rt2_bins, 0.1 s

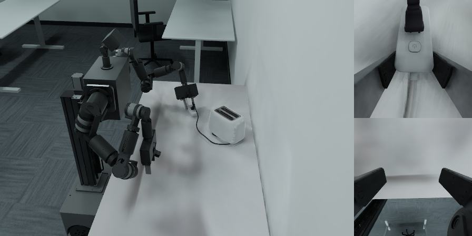R 296 -418 191, 2 0 -100, -2 -100 0, 86. L 439 391 21, 29 -57 -77, -89 -45 0, 49. Camera 543 -1561 1262, -8 82 -56, 99 10 0

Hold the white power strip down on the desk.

0 128 128 128 128 128 128 0 128 128 133 128 128 128 139
